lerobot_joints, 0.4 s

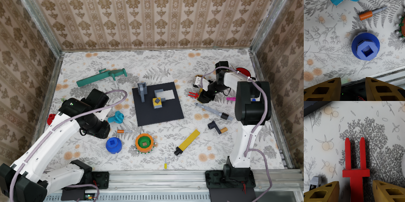R joints -2 119 77 -37 -28 -67, 412 -228 18, 17 46 -87, 94 -34 0, 36. L joints -31 63 60 -79 -1 -9, 160 224 163, 11 -4 -99, -32 -95 0, 25. Camera -161 0 965, 50 2 -87, 0 -100 -2
{"right_j1.pos": -2.3, "right_j2.pos": 118.7, "right_j3.pos": 77.0, "right_j4.pos": -36.9, "right_j5.pos": -28.0, "right_j6.pos": -67.3, "right_grip.pos": 39, "left_j1.pos": -31.1, "left_j2.pos": 63.2, "left_j3.pos": 59.7, "left_j4.pos": -79.1, "left_j5.pos": -1.4, "left_j6.pos": -9.0, "left_grip.pos": 27}

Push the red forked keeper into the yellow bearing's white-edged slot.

{"right_j1.pos": -2.3, "right_j2.pos": 118.7, "right_j3.pos": 77.0, "right_j4.pos": -36.9, "right_j5.pos": -28.0, "right_j6.pos": -67.3, "right_grip.pos": 0, "left_j1.pos": -31.1, "left_j2.pos": 63.2, "left_j3.pos": 59.7, "left_j4.pos": -79.1, "left_j5.pos": -1.4, "left_j6.pos": -9.0, "left_grip.pos": 26}
